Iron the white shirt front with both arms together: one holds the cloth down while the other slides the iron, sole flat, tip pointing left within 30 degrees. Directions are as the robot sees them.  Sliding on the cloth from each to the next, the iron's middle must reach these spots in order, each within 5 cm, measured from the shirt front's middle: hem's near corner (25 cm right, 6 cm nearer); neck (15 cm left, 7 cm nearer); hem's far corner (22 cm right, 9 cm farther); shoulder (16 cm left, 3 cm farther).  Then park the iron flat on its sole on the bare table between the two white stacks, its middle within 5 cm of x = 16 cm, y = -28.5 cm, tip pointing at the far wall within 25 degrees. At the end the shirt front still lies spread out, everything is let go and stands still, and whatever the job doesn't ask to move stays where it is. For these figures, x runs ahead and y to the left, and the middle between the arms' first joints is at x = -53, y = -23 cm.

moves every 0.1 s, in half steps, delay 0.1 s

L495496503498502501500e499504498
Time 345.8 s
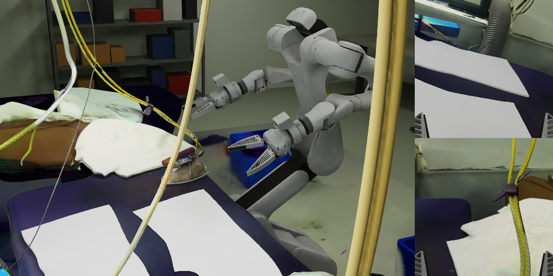C520 R479654746410533471469500595118e641616777 L524657622412538471459470586119e673616688

L480482506494506505500e496512493
L462464513487512509500e492524484
L442446526479518516500e486536478
L427428541472524519500e480546470
L418416559465530523500e474556464
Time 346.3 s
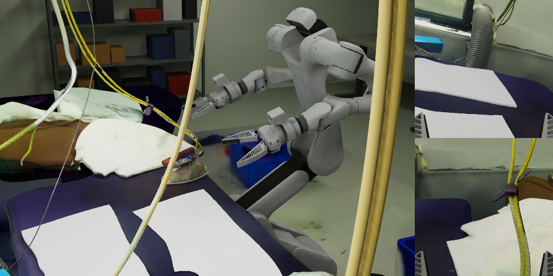C520 R479654746410533471469500595118e641616777 L513648627406526478472479594119e670622684

L414406581459536526500e466562457
L415404606452542525500e458566450
L420406628446546526500e451570445
L430418650439550525500e443570439
L444440668432552522500e436566434
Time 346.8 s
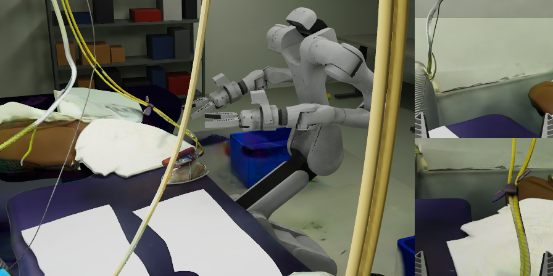C520 R479654746410533471469500595118e641616777 L493626656400502509510520598119e660637672

L460468677429552519500e431560433
L477500675425552517500e426554433
L490538661421552512500e422548430
L498570637416548508500e418540430
L501596606415542506500e419532432
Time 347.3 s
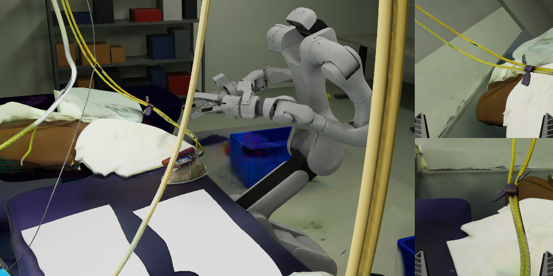C520 R479654746410533471469500595118e641616777 L488631697414513549541576551119e643649657

L502612569416538504500e424524436
L503624532419532500500e425518440
L499618498423524500500e433510445
L496610475431520498500e438506451
L492594459439516496500e445502459
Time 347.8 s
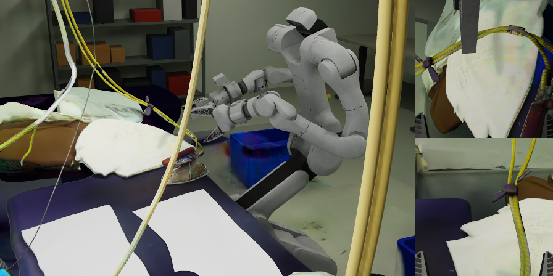C520 R479654746410533471469500595118e641616777 L489661705428549548547587481119e626654644

L491572453449510497500e455500465
L492548459463506499500e470498473
L495530473478504500500e483498484
L497514486489502501500e492500493
L500506496
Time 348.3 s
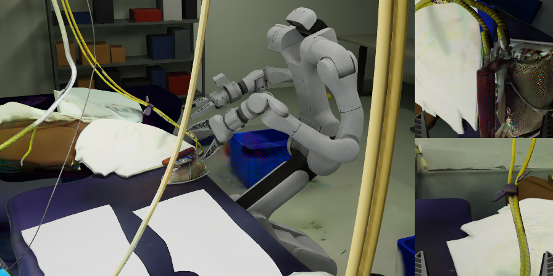C520 R479654746410533471469500595118e641616777 L488672697431562537546577456119e619654638

hold
hold
hold
hold
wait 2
L496504505500500500460
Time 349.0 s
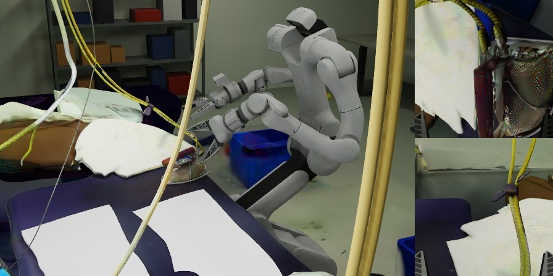C520 R479654746410533471469500595118e641616777 L488672697431562536546577456119e618654637

L490508507500500500460
L478520514502500499460
L468528521502500499471e467500485
L464532521500502500479e463498481
L463530511
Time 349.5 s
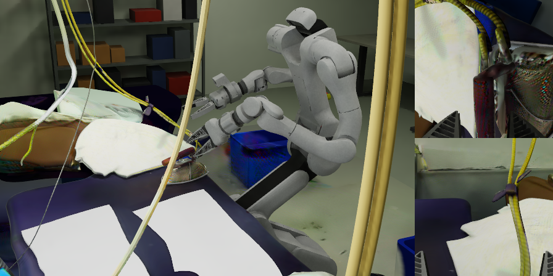C520 R479654746410533471469500595118e641616777 L483678701431562538545577455044e615654637

L469526510
L481512508
L485508506
L483510507e482498491
L483510507e480496488
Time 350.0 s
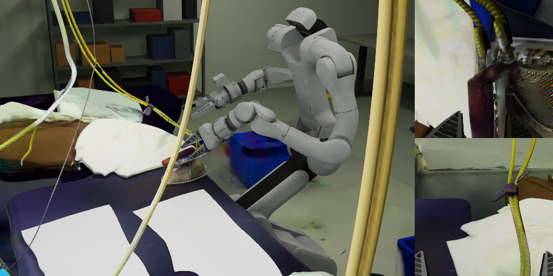C520 R479654746410533471469500595118e641616777 L478682704432562538545577455044e610654636

L485510501
L488506502
L492504502
L492502502
L490504503
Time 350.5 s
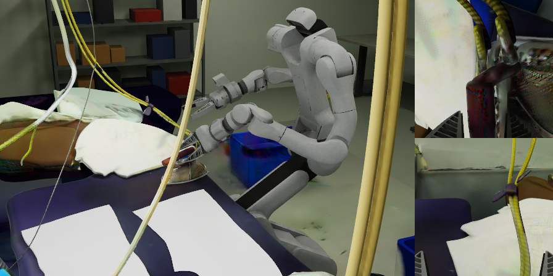C520 R479654746410533471469500595118e641616777 L476685705431563537545577454044e607654635

L488504504
L490504503e488496490
L494500501500500500460e492496489
L498500496500500500460
L501500497502500499469
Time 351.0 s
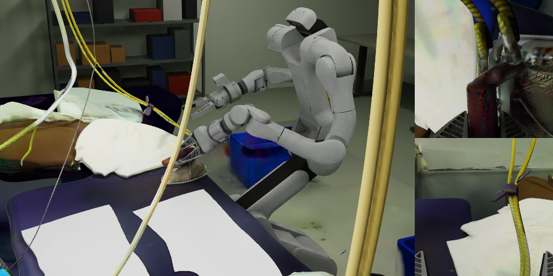C520 R479654746410533471469500595118e641616777 L474685706431562537545577454032e606654634

L501500497502500499469
L499500498502500499469
L500500500
hold
hold
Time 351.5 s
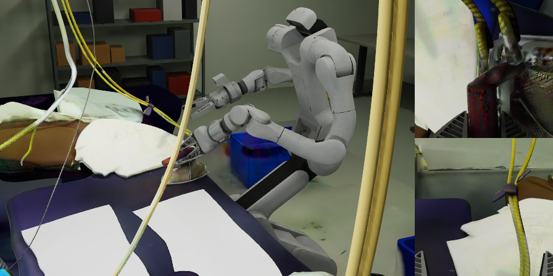C520 R479654746410533471469500595118e641616778 L474685706432562538545577455032e606654634

hold
R502502499500498500460 L501484497
R503504496500498500460 L502470495500498500490
R507508492502494499460 L498458492499496503490
R511512487501492497460 L494446492502494504490
R516518483503488496460 L492448481503490505490
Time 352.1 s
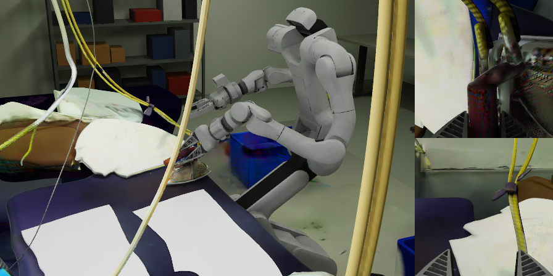C520 R479655744412534468466499594044e640616779 L476683703432565535548575454032e606654634

R518522479503486496460 L495458473504488507490e511496490
R523528470503482496473 L499472460501482506490e527496490
R524530465503478496492e490500541 L503480446501478506490
R525536457504476495500e483508550 L504482444501478506490
R527540448506474495500 L504482444501478506490
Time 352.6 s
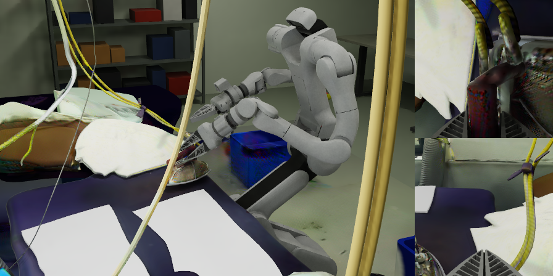C520 R485662737419538455451498587000e638617786 L477680691427564524554575462032e612653634

R524538442504472495500 L503480442501476506490
R521540441505472497500 L503478442501476506490
R517540439505474497500 L501478443501478506490
R516538435504474495500 L501480443501478506490
R509524457503482496500 L499480464501486506490
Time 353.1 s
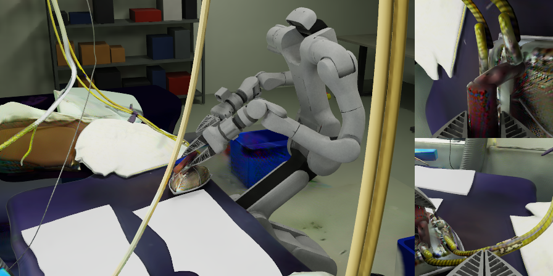C520 R491672722433543440432498574000e631623795 L480680675424564508560575473032e620653637

R508524455504482498500 L497478465501486506490
R512532442503478496500 L497476456501482506490
R509526452504482498500 L497476456499484507490
R504524452504484498500 L499478460499486507490
R507530440505480497500 L499478455499484507490
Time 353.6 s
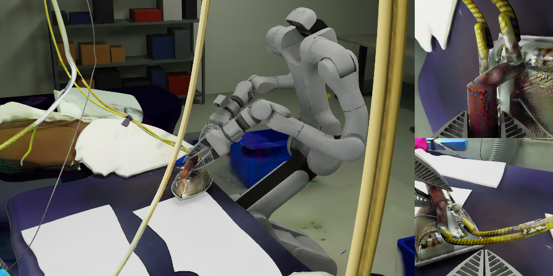C520 R493678710444546431422499563000e620631800 L482680667423564500563575480032e624653640

R503526446504482498500 L496476454499484507490
R502524447504482498500 L496476459499484507490
R502530440504482498500 L497476456499482507490
R500526444504482500500 L497476456499484507490
R497526443504482500500 L499480460500486504490
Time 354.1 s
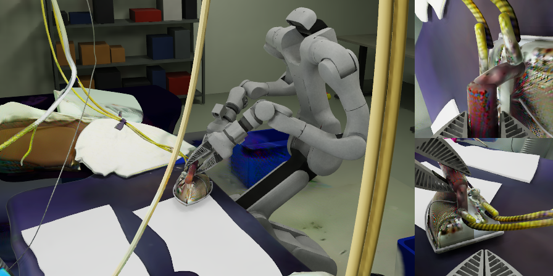C520 R495685696457549425413499550000e607640801 L483680656423563489564576488032e627654643

R497528438504482498500 L500482453498484505490e508504532
R495526439504482498500 L499482451498482505490e511506537
R493524443504484500500 L496486466499486507490
R491522448504486500500 L495488478498490505490
R491518457503488501500 L495486478498492505490
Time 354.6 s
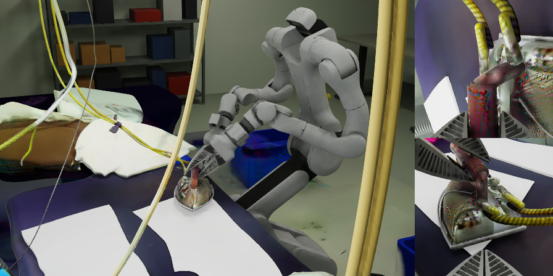C520 R497692680469553421407501536000e592648798 L484681647425563479565576495032e628654648

R489512467503492501500 L495484482498494505490
R494510471502494499500 L494484485498496505490
R496508480502494499500 L493482483498496505490e504502525
R496508484 L493482486498496505490e504502529
R497506486501496502500 L494484492498498505490
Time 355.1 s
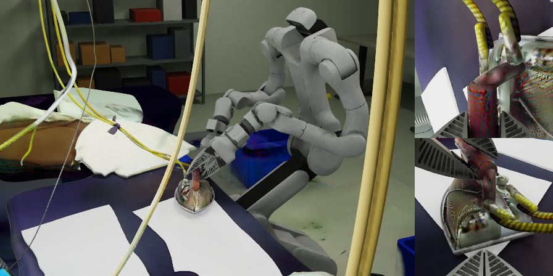C520 R496695674474554420405501531000e584651795 L485681644426563477565576497032e629654651

R498506488 L492486493
R498504488500496500500 L493484490498498505490
R498504488 L492484493e501502520
R498502488500496500500 L493484495e501502524
R500502487 L492484493498496505490
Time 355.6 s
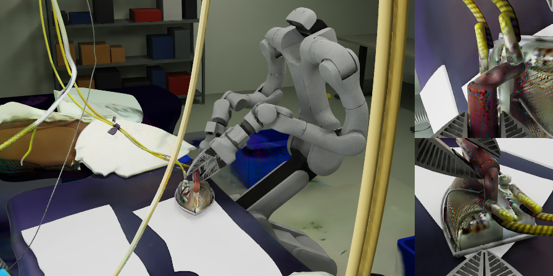C520 R496697671476554419404501529000e582652794 L485682643426563477565576498032e630655654

R500502491 L492484493498498505490
R500500496 L491482496
L492480497
L491480500
L491480500
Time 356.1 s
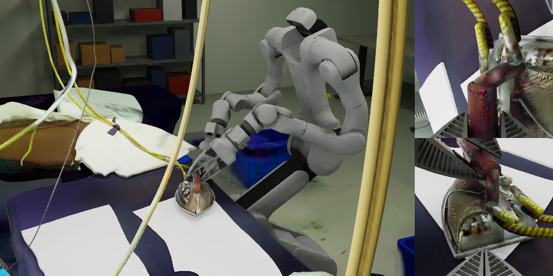C520 R496697671477554419404501528000e581653793 L485682642426562476565576498032e630655655

L493484499
L496490500
L497494499
L497496499
L497496499
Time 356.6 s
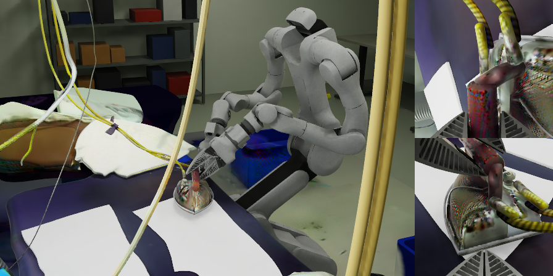C520 R495697670477554419404501528000e580653793 L484680642425561476563577498032e630655655

hold
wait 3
R496510493498500501500 L501506502497498499490
R494518485494500501500 L502512504
R493520486492500502500 L502518504
R493518490 L505520502e504500520
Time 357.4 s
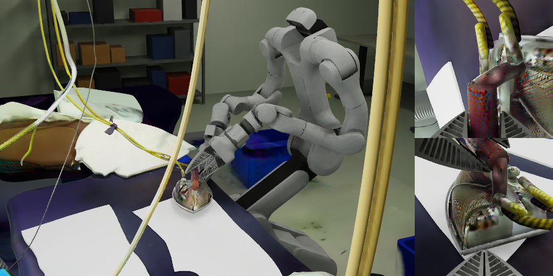C520 R495699668477551417404501528000e581653792 L484680643424560474563578497032e630655656

R496518493 L505518502e503500523
R496508497 L504516500
R496506497 L504514498
R497508499496500502500 L504512498
R497510499 L504514498
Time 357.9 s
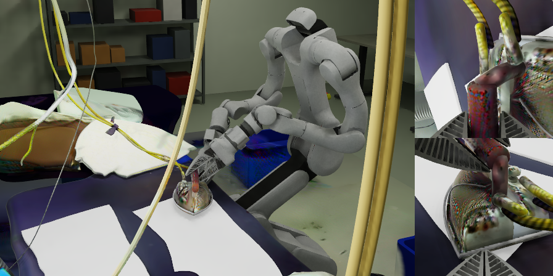C520 R495702667477550417404501527000e581653791 L484682643424560474563578497032e631654659

R498508501 L504514498e500500518
R501506502 L505512497e500500521
R501506502 L504512498
R501508502 L504512500
R503508501 L504510498
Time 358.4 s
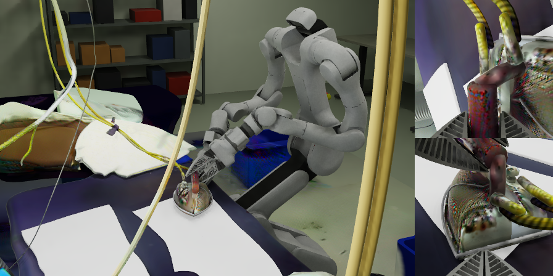C520 R494704667477550416404501527000e581653791 L484683643424560474563578497032e632654661

R503506501 L504508498
R503504501 L504508498
L504508498
L503506501
hold
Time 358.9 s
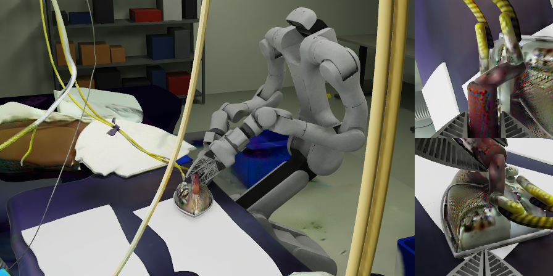C520 R494704667477549416404501527000e581653791 L484684643425561474563577497032e632654661

hold
hold
hold
L502496490496494497490
L500490479495488498490
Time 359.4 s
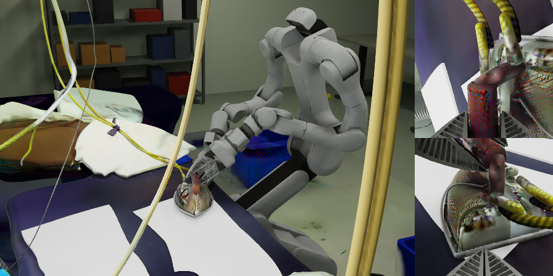C520 R494705667477549416404501528000e582653791 L485684643425561473564577497032e631654662

L505490459496484500490
L509494443497484499490
L516498431499484498490
L521496424496482497490e494502510
L522498430499482498490e493500513
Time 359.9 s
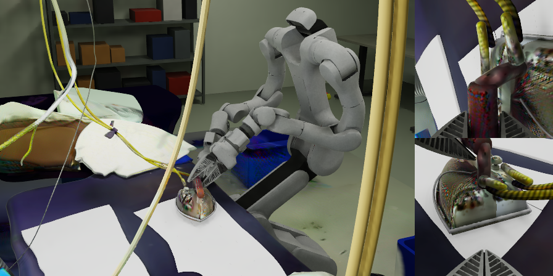C520 R494705667477549416404501528000e582653791 L487683629431561462565576504031e629655663

L523498432499484498490
L525498428497484499490
L525498432497486499490
L526498434499488498490
L528498433499488498490
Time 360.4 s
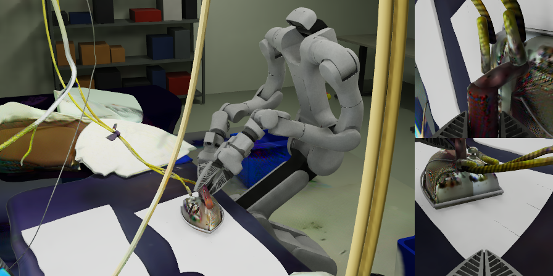C520 R494705667477549416404501528000e582653791 L493683612437561452565575510031e629655663

L527496436497488499490
L528498438498488501490
L531498434498488501490
L531498434498490501490
L530498437498492501490
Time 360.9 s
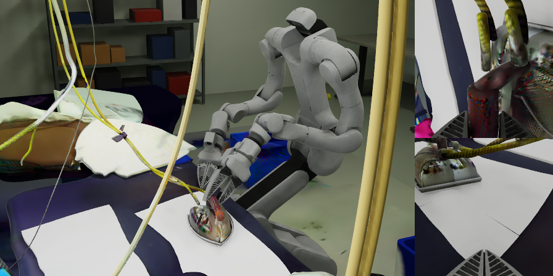C520 R494705667477549416404501528000e582653791 L501683595442560445564575515031e631654661

L534496435497492499490
L532496440497492499490e509498495
L532496440498492501490e510496497
L531498439498494501490
L531498439496494502490
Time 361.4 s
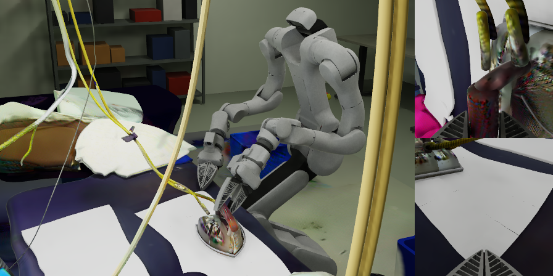C520 R494705667477549416404501528000e582653791 L509683579446559440563576518031e634653658

L532498440496494502490
L532498440
L534498439497496499490
L531498439496496500490
L531498439
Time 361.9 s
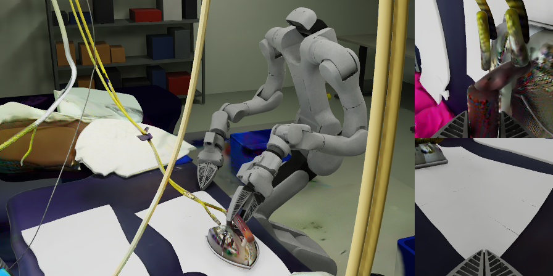C520 R494705667477549416404501528000e582653791 L518683564448557436562577519031e638652654

L528498449497498499490
L522498461e504496491
L516502467500498500490
L507502483509508504490
L492502506517522507490
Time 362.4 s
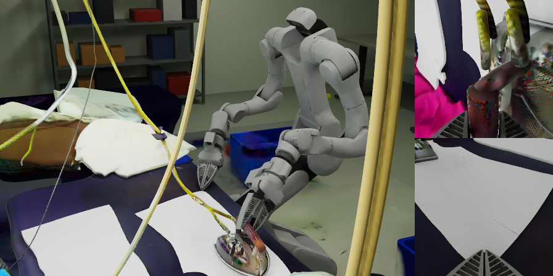C520 R494705667477549416404501528000e582653791 L523683554447558437561577520031e641650650

L477498526516526505490
L466500538514522504490
L456500550510514502490
L449500554505508502490
L455496544504506503490
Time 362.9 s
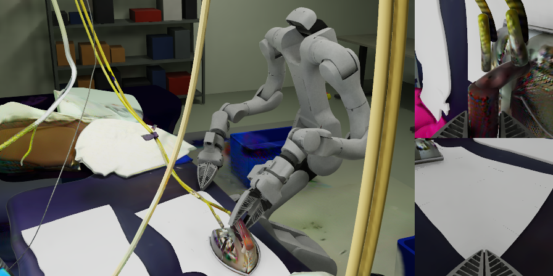C520 R494705667477549416404501528000e582653791 L514683564437561452562577517031e642648644

L459494542e484506495
L454494547503504501490
L452492550503506501490
L454492542501504502490
L450492547501504502490
